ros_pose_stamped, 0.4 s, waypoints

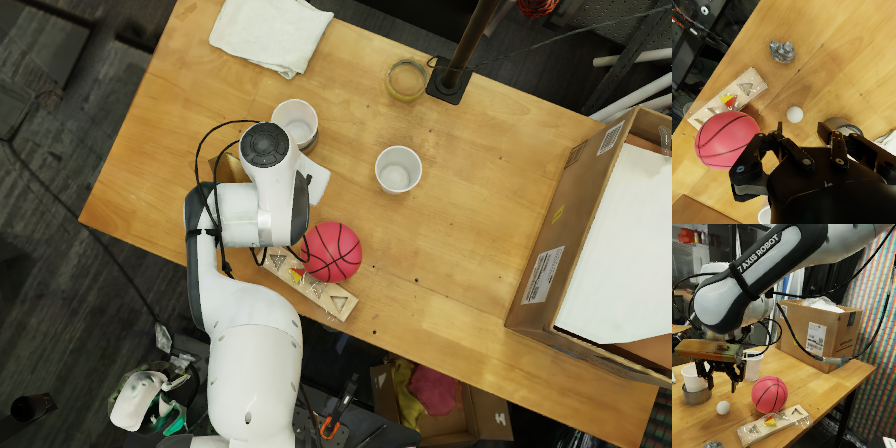R 544 169 90, -1 0 -100, 73 68 -1, 61. Camera 368 -11 1361, 12 5 -99, 39 -92 0
pose: {position: {x: 0.5438, y: 0.1686, z: 0.0905}, orientation: {x: -0.397, y: -0.918, z: 0.004, w: 0.005}}
gripper: {position: 0.0613}

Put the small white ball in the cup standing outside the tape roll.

pose: {position: {x: 0.5396, y: 0.1683, z: 0.0336}, orientation: {x: -0.391, y: -0.920, z: -0.002, w: 0.002}}
gripper: {position: 0.0622}
